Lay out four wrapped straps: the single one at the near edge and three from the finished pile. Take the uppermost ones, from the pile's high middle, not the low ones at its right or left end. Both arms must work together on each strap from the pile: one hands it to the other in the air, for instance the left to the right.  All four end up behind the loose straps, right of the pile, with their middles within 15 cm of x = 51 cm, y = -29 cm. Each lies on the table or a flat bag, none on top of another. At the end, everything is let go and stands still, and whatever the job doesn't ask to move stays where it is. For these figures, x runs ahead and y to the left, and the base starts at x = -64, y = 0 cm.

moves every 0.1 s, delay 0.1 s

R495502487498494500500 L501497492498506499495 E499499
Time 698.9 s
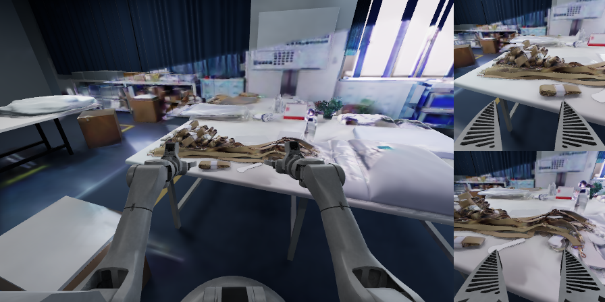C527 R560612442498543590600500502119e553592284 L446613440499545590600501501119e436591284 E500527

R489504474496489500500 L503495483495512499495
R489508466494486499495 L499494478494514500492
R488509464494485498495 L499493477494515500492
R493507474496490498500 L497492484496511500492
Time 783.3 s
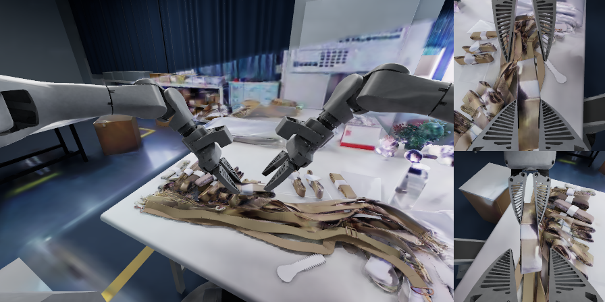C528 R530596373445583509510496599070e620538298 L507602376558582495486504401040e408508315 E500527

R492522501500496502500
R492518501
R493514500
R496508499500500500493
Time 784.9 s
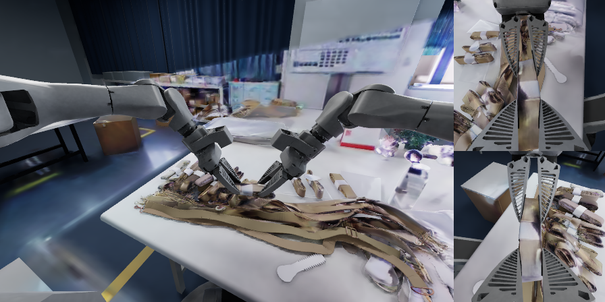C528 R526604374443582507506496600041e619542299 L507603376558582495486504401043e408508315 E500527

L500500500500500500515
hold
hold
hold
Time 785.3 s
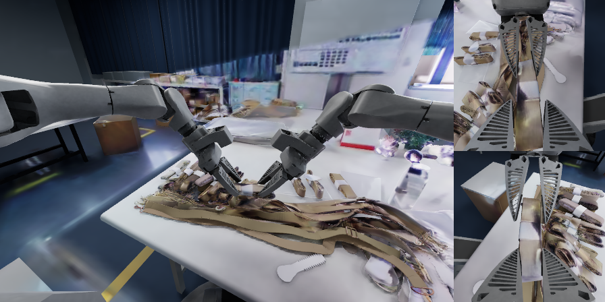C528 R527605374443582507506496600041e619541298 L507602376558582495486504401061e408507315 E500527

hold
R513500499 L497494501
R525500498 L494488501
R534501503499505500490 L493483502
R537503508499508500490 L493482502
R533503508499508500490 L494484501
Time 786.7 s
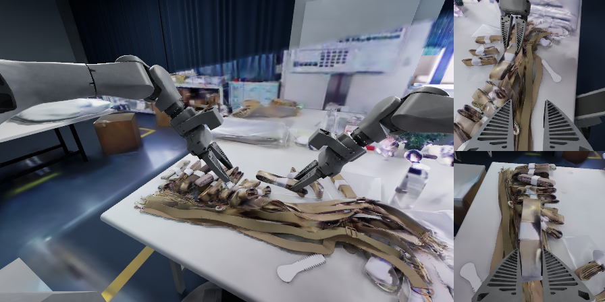C528 R561608386451583526543497590040e627540285 L500589376557582495486503401061e405501311 E500527

R528504514499513500490 L498486503
R529504514499513500490 L501491501
R531503517499515501490 L501496500
R528503514499513500490 L501497499
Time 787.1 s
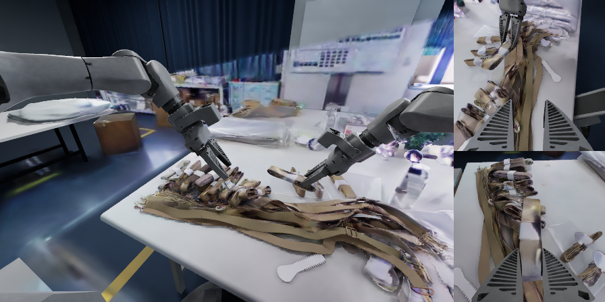C528 R573609393456583535559497581040e627540284 L499586377557582495486504401061e405499310 E500527

R528504514499513500490 L501498499
R530503516499515501490 L501498499
R528504514499513500490 L501498499e503492499
R527504514499513500490e497508504 L501498499e503491499
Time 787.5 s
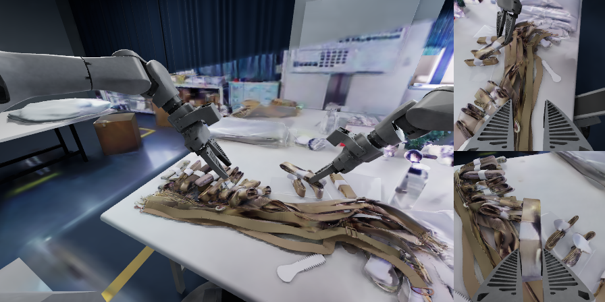C528 R585611399464583542574498568040e627540285 L499586377557582495486503401061e405498310 E500527

R529504516499515501490e496510506 L502494503
R525513509498513501490
R525511510498512501490 L499502500
R529505515499514501490 L499502500
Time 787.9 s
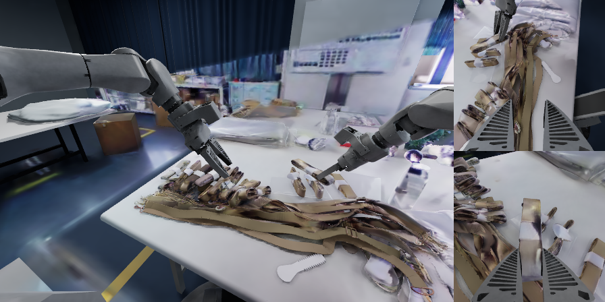C528 R596612406472583548585498553040e626542287 L499585377558582495486504401061e405497310 E500527

R526504514499513500490
R525505513499513500490
R527506516499514501490
R525506514499512501490 Le503493499
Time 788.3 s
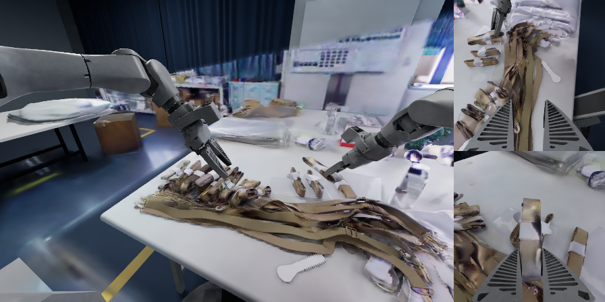C528 R608614412482584552594498535040e623544290 L499585377557582495486504401061e406496310 E500527

R522509514499512501490 Le503493499
R524512516500514501490 L501496502
R521514514499513501490
R515522512499511501490 L499503499
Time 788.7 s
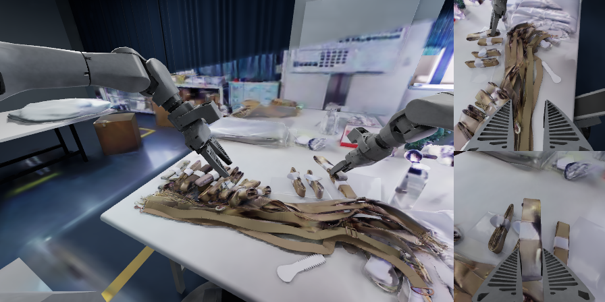C528 R619617419492584554599499517040e619546296 L499585377558582495486504401061e406495310 E500527

R511527514500510502490 L499503499
R510532514500510502490
R504520509500506501490
R498522507500503501490
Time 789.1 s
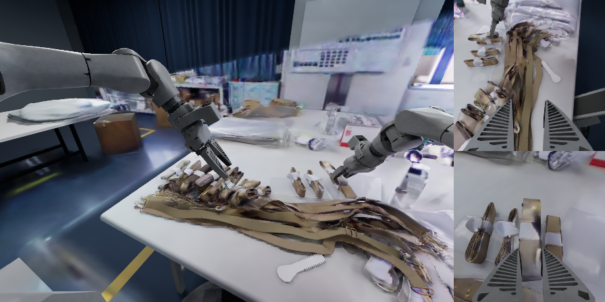C528 R625628424499584554600500503040e614551301 L499585377557582495486504401061e407495310 E500527

R499528508500504501490 Le503494499
R501532506500504500490 Le503493499
R500526504500503500490 L500497501
R500522502 L500500500
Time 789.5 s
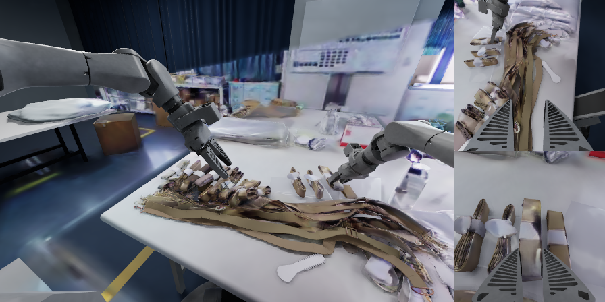C528 R625637427501584554600501498040e610555303 L499585377558582495486504401061e407493310 E500527

R500519501
R500516501
R500512501
R499510501
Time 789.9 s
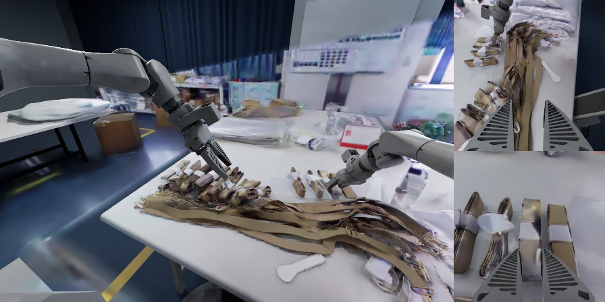C528 R626644427501584554600501497040e607557304 L499586377557582495486504401061e407493310 E500527

R499509500
R500508500
R500508500
R499507500 Le503494499
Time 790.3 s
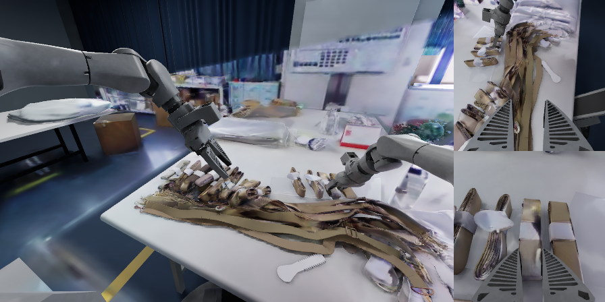C528 R626647427501584554600501497040e606558305 L499585377557582495486504401061e407493310 E500527

R499507500 Le503494499
R500504500e495505502 L500496501
hold
R498505497 L499502499
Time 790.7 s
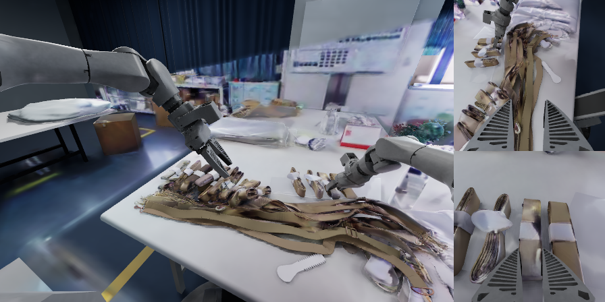C528 R626648428502584555600500497040e605560305 L499585377558581495486504401061e408492309 E500527

R499503498 L499502499
hold
hold
hold
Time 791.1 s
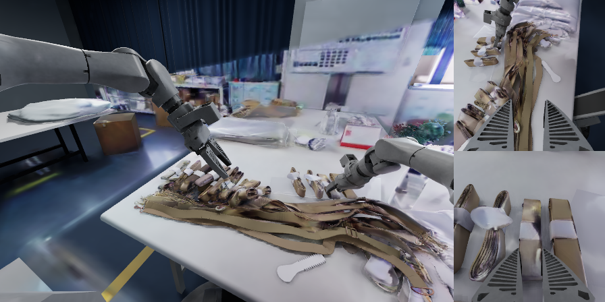C528 R626650427502584554600500497040e604560305 L499585377557582495486504401061e408492309 E500527

hold
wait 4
R500500500500501500517
R500500500500501500517
R499501500500500500512
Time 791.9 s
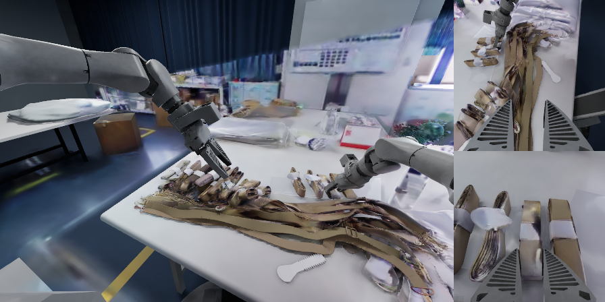C528 R626649427502584554600500496049e604560305 L499585377558582495486504401061e408492309 E500527

hold
hold
hold
hold
R499489495
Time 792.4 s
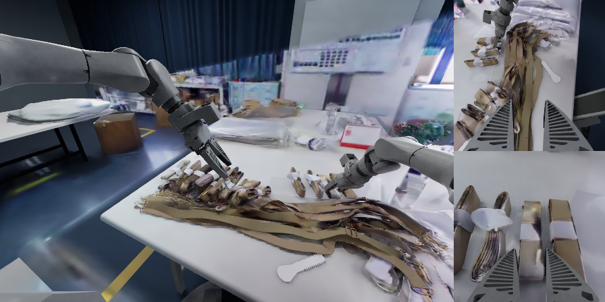C528 R626649427502584554600500496055e605560305 L499585377558582495486504401061e408492309 E500527

R499478491
R502468487
R503464484
R503459482
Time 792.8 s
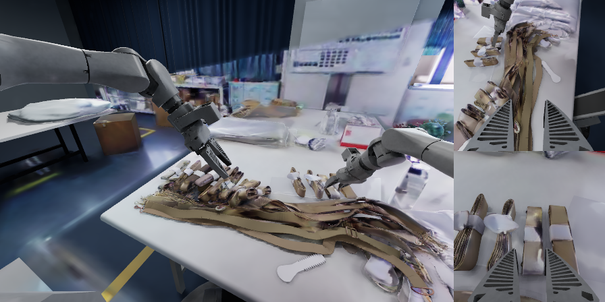C528 R624641425501584554600501496055e609558302 L499585377558582495486504401061e408492309 E500527

R502457481
R502456481
R502457482
R504475489
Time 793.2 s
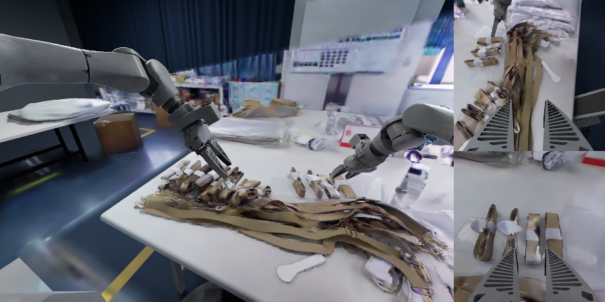C528 R623621418501584554600501496055e617552296 L499585377558582495486504401061e408492309 E500527

R504491497
R502497500
R502497501
R502497501
R502497500
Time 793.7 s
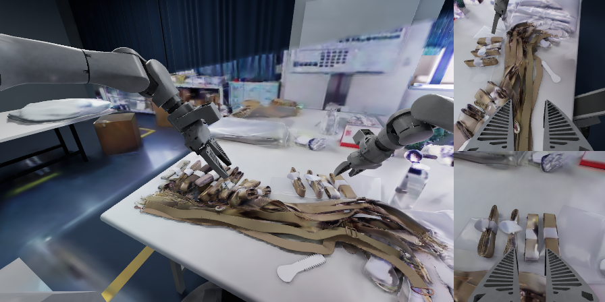C528 R623618416501584554600501496055e618551295 L499585377558582495486504401061e408492309 E500527

R501499500
hold
hold
hold
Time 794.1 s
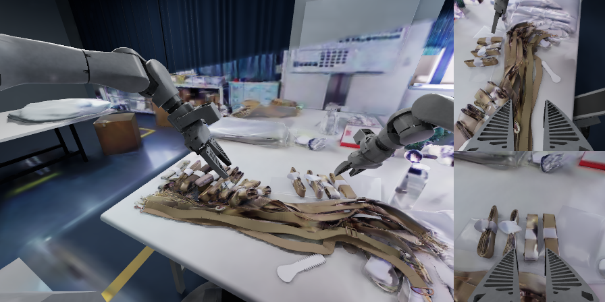C528 R624617416502584554600500496055e619550295 L499585377558582495486504401061e408492309 E500527

hold
hold
hold
hold
